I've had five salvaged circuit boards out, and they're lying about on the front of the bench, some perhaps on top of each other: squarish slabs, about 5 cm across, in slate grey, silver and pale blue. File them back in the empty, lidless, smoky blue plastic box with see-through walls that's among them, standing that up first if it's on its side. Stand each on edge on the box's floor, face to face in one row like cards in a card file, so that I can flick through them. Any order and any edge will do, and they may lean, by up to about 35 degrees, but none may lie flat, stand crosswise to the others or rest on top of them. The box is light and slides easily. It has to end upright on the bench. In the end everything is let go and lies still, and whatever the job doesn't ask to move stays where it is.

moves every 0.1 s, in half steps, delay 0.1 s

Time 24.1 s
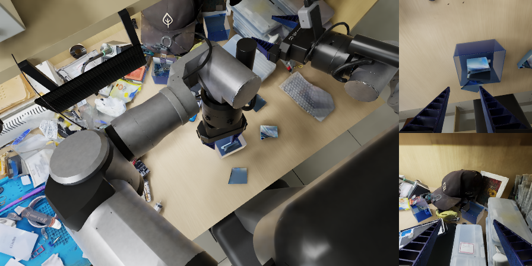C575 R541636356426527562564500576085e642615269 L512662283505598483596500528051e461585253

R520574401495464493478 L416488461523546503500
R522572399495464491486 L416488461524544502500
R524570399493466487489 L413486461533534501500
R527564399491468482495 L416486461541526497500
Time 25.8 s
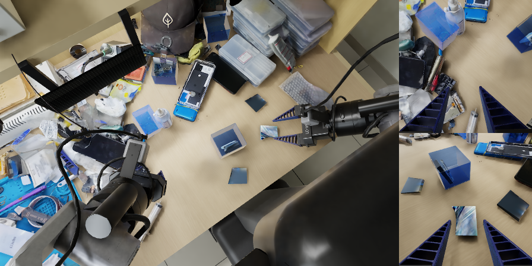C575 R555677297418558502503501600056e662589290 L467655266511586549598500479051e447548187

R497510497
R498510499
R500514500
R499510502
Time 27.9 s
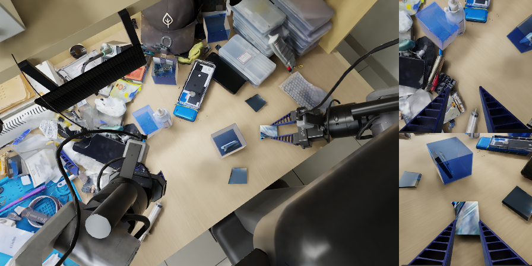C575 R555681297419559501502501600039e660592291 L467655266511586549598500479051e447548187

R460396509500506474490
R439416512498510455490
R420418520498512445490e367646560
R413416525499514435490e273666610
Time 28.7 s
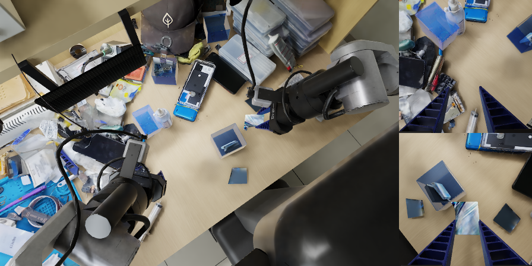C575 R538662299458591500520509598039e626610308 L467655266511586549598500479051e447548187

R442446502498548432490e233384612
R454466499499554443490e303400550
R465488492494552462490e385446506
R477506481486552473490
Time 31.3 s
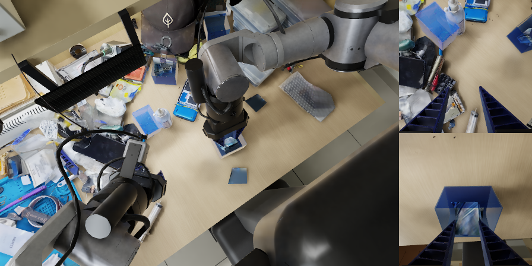C575 R520673286511596476590500543039e572595323 L467655266511586549598500479051e447548187

hold
hold
hold
R500500500500500500514
R500500500500500500505
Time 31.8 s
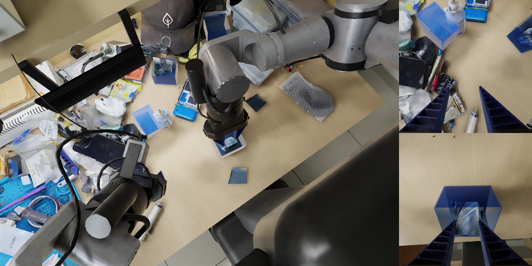C575 R521673286511596476590500543040e572595323 L467655266511586549598500479051e447548187

R500498500
hold
R500486500
R500474500e496478512
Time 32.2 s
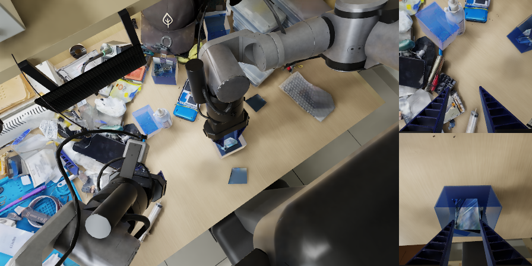C575 R521672286511596476590500543044e572594323 L467655266511586549598500479051e447548187

R497456500e496468517
R497448503
R499466502
R500488500
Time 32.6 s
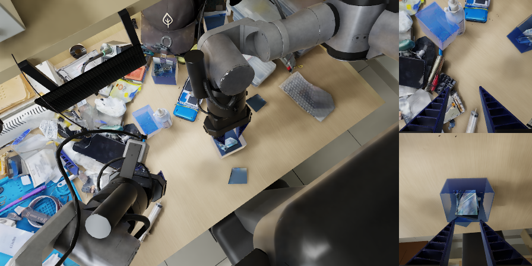C575 R520665286511596476590500543044e572590325 L467655266511586549598500479051e447548187

hold
hold
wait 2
R512500546513488506509
R523500590526476513509
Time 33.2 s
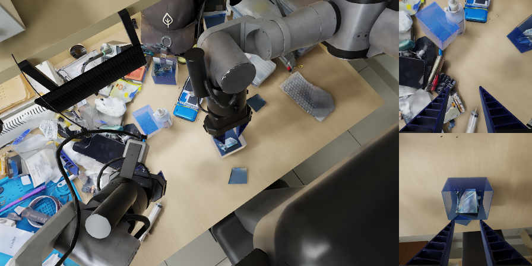C575 R521664288511597478590500544045e573589327 L467655266511586549598500479051e447548187

R532500607533472519516
R532500600532472523511
R538502577537478527510
R545506556541484533505
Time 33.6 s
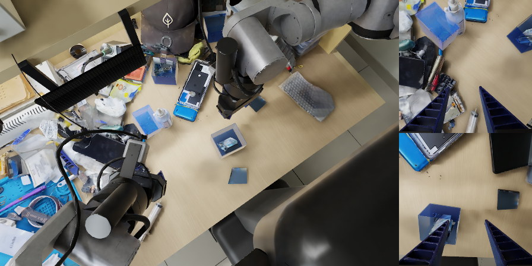C575 R527664310498600503581500559062e585584334 L467655266511586549598500479051e447548187

R550508524541486535500
R553510514541490535500
R553512501539492534500
R556514501539494534500
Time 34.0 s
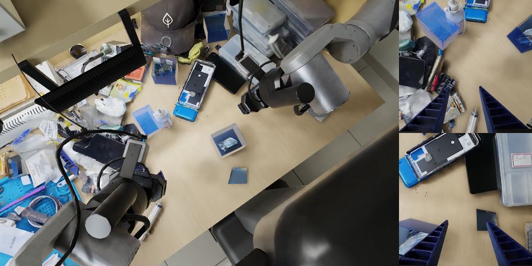C575 R535665319470589534576501565065e604586335 L467655266511586549598500479051e447548187

R557520497538494536500
R560526499540496537500e600564442
R552558498533498529500e588568432
R547592496527498521500e568568424
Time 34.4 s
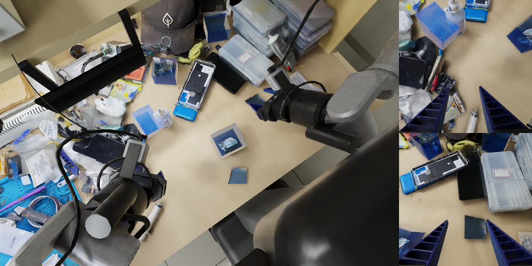C575 R542667322448566555574502567065e619595328 L467655266511586549598500479051e447548187

R533572493513498506500
R517528498
hold
hold
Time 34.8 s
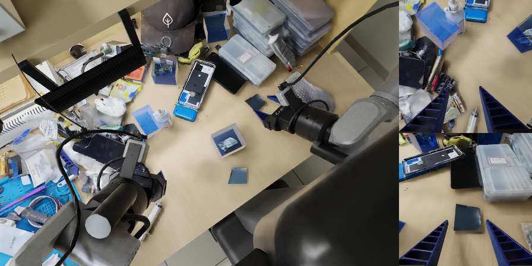C575 R547678321444558560573500568065e626603320 L467655266511586549598500479051e447548187

hold
R499506502500506500500
R500506500
R501504498
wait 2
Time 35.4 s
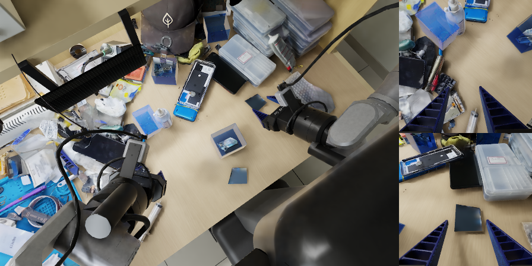C575 R547678321446558561575501566065e625604320 L467655266511586549598500479051e447548187

hold
R503508503494504495500
R503514503488506490500
R496508505486506492500
R495506503493502497500
R496508502e505508491
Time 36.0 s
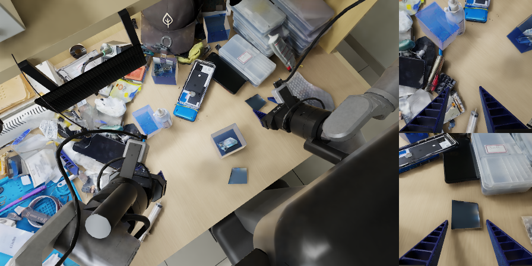C575 R548681321452565558578501563065e624603321 L467655266511586549598500479051e447548187

R499512502e507510488
R502512501
R497510500
R498512499
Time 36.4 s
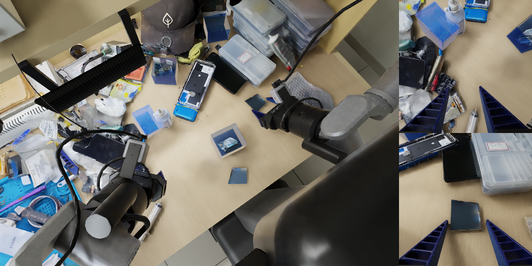C575 R548683322452566558577501563065e625604320 L467655266511586549598500479051e447548187

R498512499
R503514497
R500500500500500500500
R500500500
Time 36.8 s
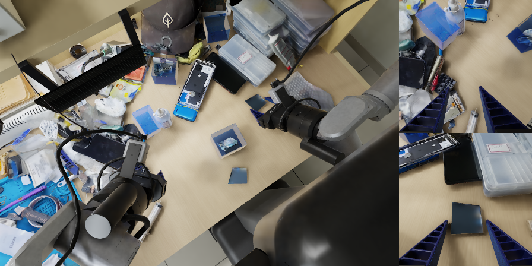C575 R546683323451564559577501563066e625604319 L467655266511586549598500479051e447548187

R501500498
hold
R501500498500500500472
R501500498500500500472
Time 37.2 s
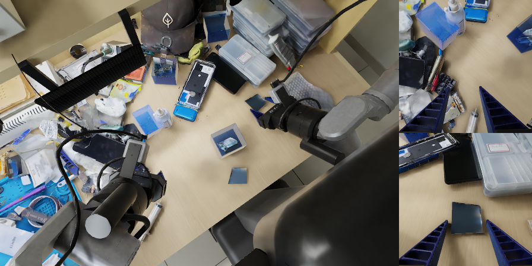C575 R547683323451564559578501563060e625604319 L467655266511586549598500479051e447548187

R500500500500500500483
R498500499500500500487
R498500499500500500487
R500500500500500500487
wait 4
R492464494489500491490
R486428489478502482490
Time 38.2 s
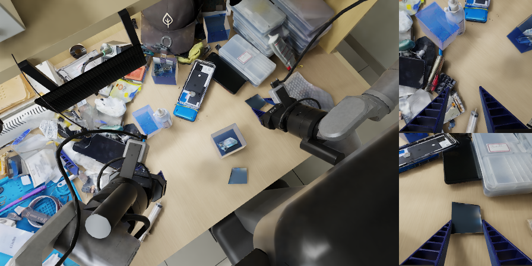C575 R547682322453567558578500563052e624603320 L467655266511586549598500479051e447548187

R463420486468504479490
R457438481460506473490
R450446483457506471490
R450448483455506469490
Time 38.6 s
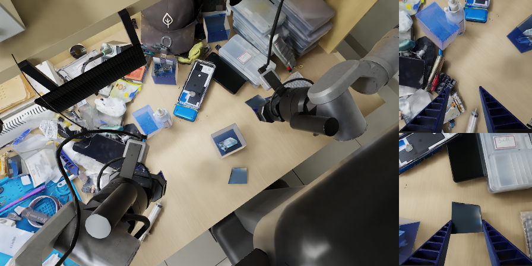C575 R544672317471587539580500560051e614596329 L467655266511586549598500479051e447548187

R450452488455508469490
R450454488455508469490
R450458483454510471490
R452462474454512471490
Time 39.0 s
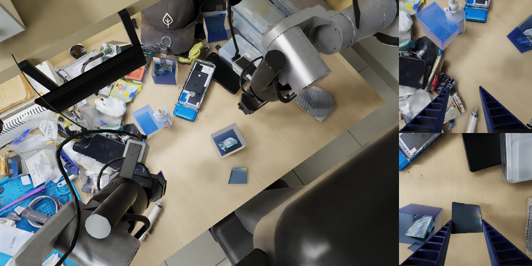C575 R536663311495600506582501557051e596590333 L467655266511586549598500479051e447548187

R445472453460516473490
R437480434463518476490e396482476
R437490416468516482490e407484472
R437496422478518485490
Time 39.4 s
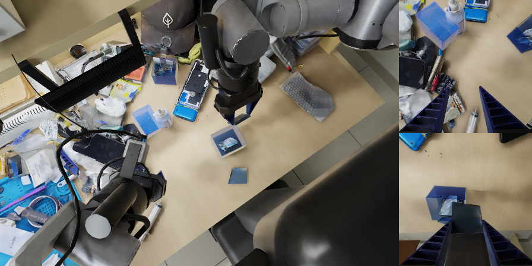C575 R525658298512596476587501549051e578588330 L467655266511586549598500479051e447548187

R466500450488510493490
R489500488
R499500504
hold
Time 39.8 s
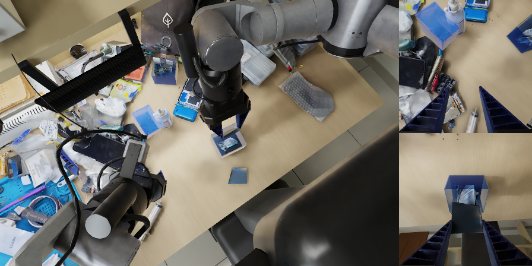C575 R519658290515594468590500544051e570588325 L467655266511586549598500479051e447548187

hold
R499528502
R499556502
R504570498
R503568500
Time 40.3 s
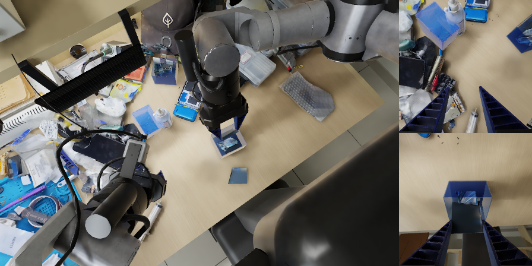C575 R519665290514594468590501544051e569590324 L467655266511586549598500479051e447548187

R505542494e495506493
R509518489e499496502
R506504492
R505502491
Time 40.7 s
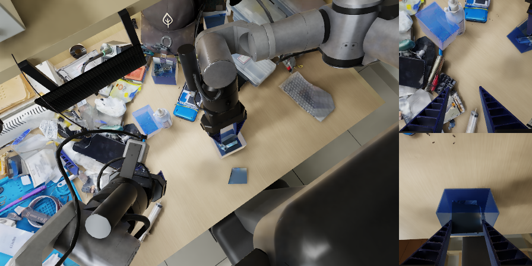C575 R520672288515594468590501543051e569592323 L467655266511586549598500479051e447548187

R502502494
hold
hold
hold
R501500498500500500514
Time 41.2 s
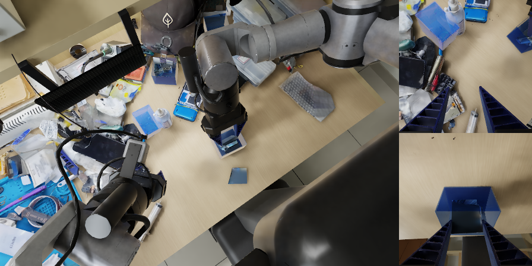C575 R520672288515594468590501543051e569592323 L467655266511586549598500479051e447548187

hold
R500498500
R500496500500500500493
R500484500500500500493
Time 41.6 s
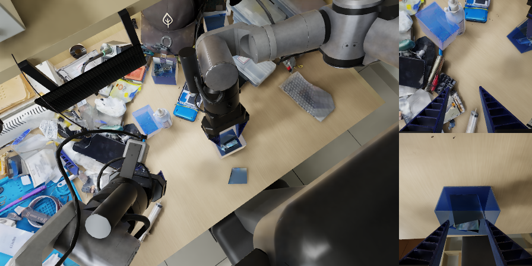C575 R520672287515594468590501543061e570592323 L467655266511586549598500479051e447548187

R500474500500500500495
R497460500
R499450502
R497466500e497476513
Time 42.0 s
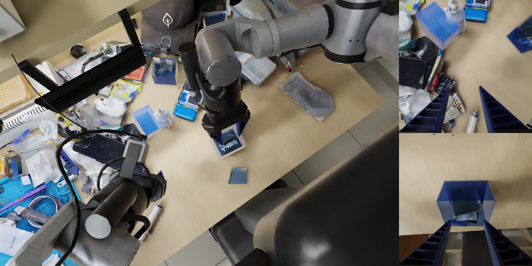C575 R521667287515593468590500543055e570590324 L467655266511586549598500479051e447548187

R497488500e495484506
hold
hold
hold
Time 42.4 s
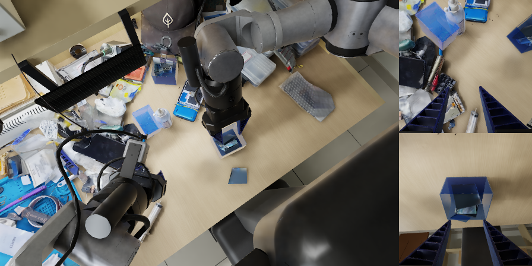C575 R520664287515594468590501543055e569587326 L467655266511586549598500479051e447548187

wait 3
R503500493504476501500
R507500485509450505500
R506500479511440509500
R508500481511440509500
R509498479508438509500
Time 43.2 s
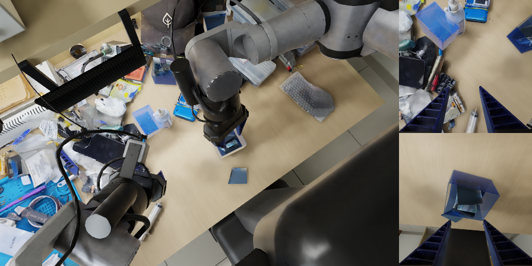C575 R522664285519596479571501571055e564585323 L467655266511586549598500479051e447548187

R509498479508438509500e470472489
R508500481507440511505e475470493
R508500481506438512505
R508502481504438511500
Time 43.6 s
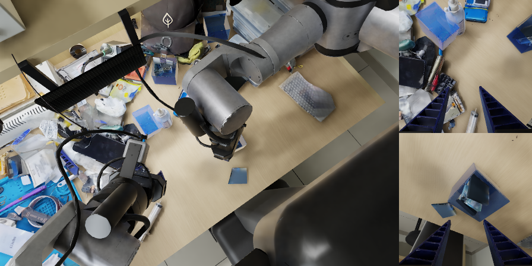C575 R524664281518598493533501594058e559581321 L467655266511586549598500479051e447548187

R508502478503438512500
R508502478500440513500
R508502478500440513500
R506504479498440512500
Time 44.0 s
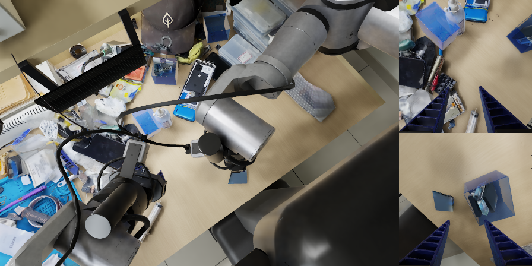C575 R525664277510599501489501599060e558580320 L467655266511586549598500479051e447548187

R509504479496440512500
R508504481496440512500
R509506479494440511500
R508506478492440509500
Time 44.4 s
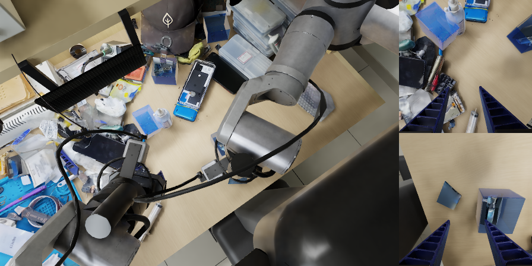C575 R527665273501600500448501585060e558578322 L467655266511586549598500479051e447548187

R509506479492440509500
R509508479491440508500
R509510479491440508500
R508514481489442507500
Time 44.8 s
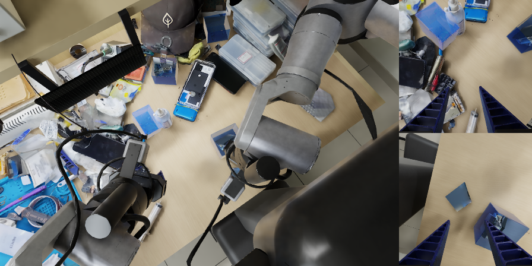C575 R528667269496600493416501554060e560578324 L467655266511586549598500479051e447548187

R509518479489442504500e518512509
R507548485490454502500e517534501
R506576487492466501500
R505554497497484500500
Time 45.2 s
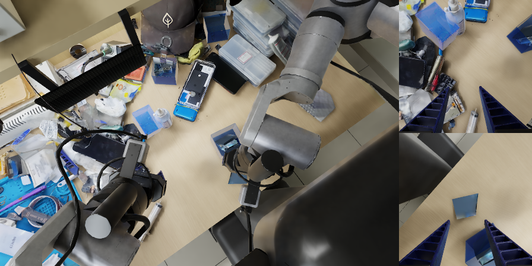C575 R529674265497599484402500518060e563580325 L467655266511586549598500479051e447548187

R503518500
hold
hold
hold
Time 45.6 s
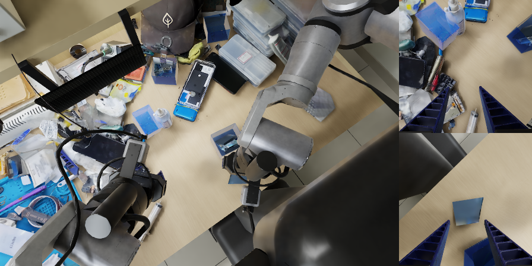C575 R530678265498599483401500514060e564583324 L467655266511586549598500479051e447548187

R501506498
R500512497
R501512498
R500512500
R498514499
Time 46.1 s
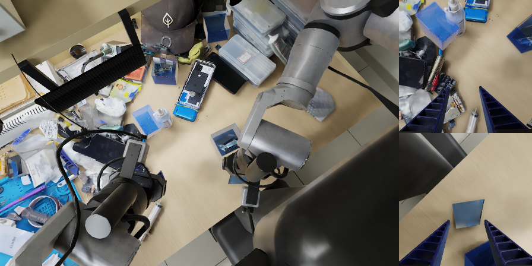C575 R530680264497599483401500514060e564584323 L467655266511586549598500479051e447548187

R498512499501498498500
R500512500
R502514501e512522497
R502510501e514522498
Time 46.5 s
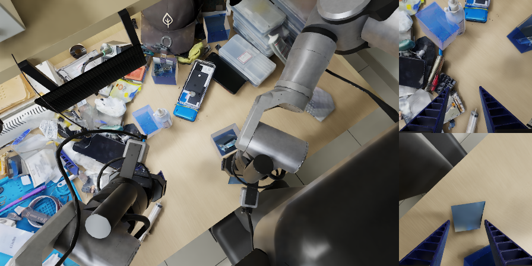C575 R530682264498599484401500513060e563586322 L467655266511586549598500479051e447548187

R501506498
R497506503
R497510503
R500500500
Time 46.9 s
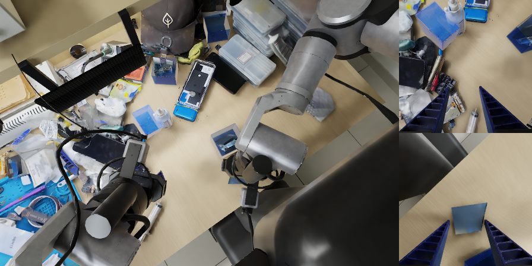C575 R530683264498599483401500512060e565588322 L467655266511586549598500479051e447548187

hold
R500498500
hold
R500500500500498500474
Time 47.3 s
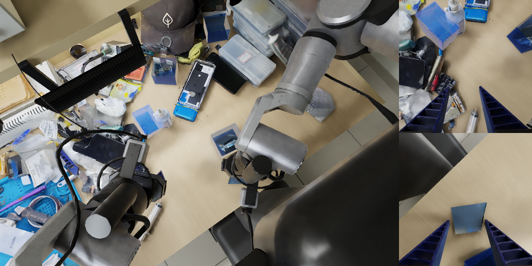C575 R530683264498599484401500513061e565588322 L467655266511586549598500479051e447548187

R500500500500498500474
R500500500500500500485
R500500500500500500486
R500500500500500500486
